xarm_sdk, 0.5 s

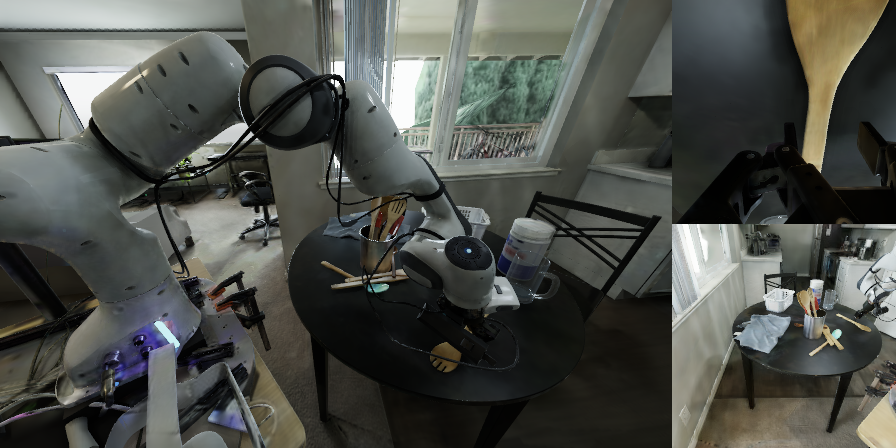R 586 -427 50, 42 -4 -91, 9 100 0, 49. Camera 72 -497 579, 59 67 -46, 74 -67 -3
arm.set_servo_cartesian([586.0, -426.8, 50.4, -179.9, 25.1, 175.0])
arm.set_gripper_position(473)

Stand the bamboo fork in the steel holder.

arm.set_servo_cartesian([583.8, -426.4, 34.9, -180.2, 25.0, 175.1])
arm.set_gripper_position(469)
